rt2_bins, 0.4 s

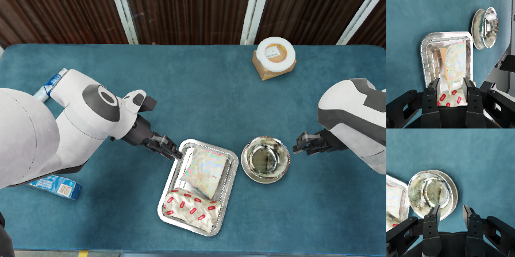R 425 -305 115, 0 34 -94, 1 -94 -34, 36. L 420 46 91, -28 -67 -68, -27 -63 73, 36. Camera 198 -21 831, 37 1 -93, 0 -100 -1

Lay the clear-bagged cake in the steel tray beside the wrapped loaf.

0 128 128 128 128 128 128 146 128 128 128 128 128 128 147
